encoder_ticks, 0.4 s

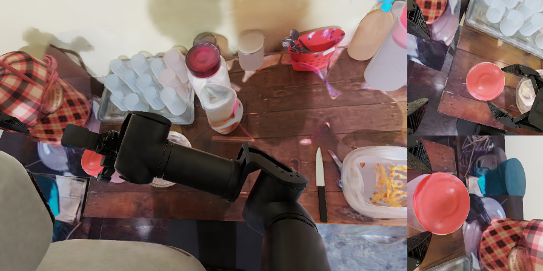R joints -39 -3 66 -108 -25 65 18, 288 278 125, 3 75 -66, 100 -5 -1, 91. L joints 79 71 88 -140 11 52 -84, 281 419 253, 6 -16 -99, -94 -34 0, 92. Camera 149 -202 716, 33 26 -91, 9 -97 -24
1603,2012,2796,814,1769,2791,2254,91,2951,2857,3044,459,2173,2642,1088,92

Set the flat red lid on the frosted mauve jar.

1581,2023,2807,830,1738,2810,2233,85,2951,2857,3044,459,2173,2642,1088,92
